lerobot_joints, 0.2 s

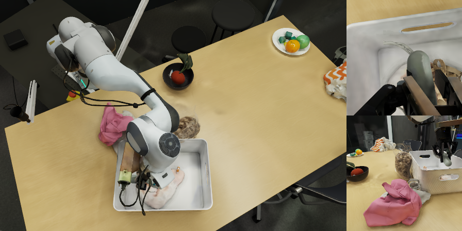R joints -12 39 1 -64 -21 95 -45, 674 -231 170, -22 -31 -92, -61 79 -11, 37. Camera 900 -280 1104, -30 33 -90, 74 68 0
{"j1.pos": -12.0, "j2.pos": 38.8, "j3.pos": 0.7, "j4.pos": -63.8, "j5.pos": -21.2, "j6.pos": 94.9, "j7.pos": -45.0, "grip.pos": 42}

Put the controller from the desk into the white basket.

{"j1.pos": -12.6, "j2.pos": 44.0, "j3.pos": 0.4, "j4.pos": -64.4, "j5.pos": -21.3, "j6.pos": 101.9, "j7.pos": -42.8, "grip.pos": 0}
